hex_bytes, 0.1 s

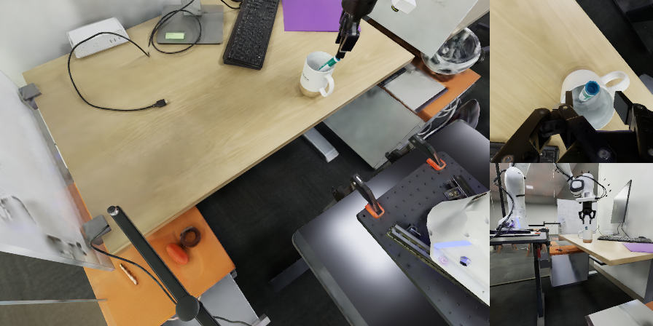R 269 509 614, 0 100 1, -13 1 -99, 53. Camera 676, 1 89 45, 100 -1 0

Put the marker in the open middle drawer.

80080080080080080066D
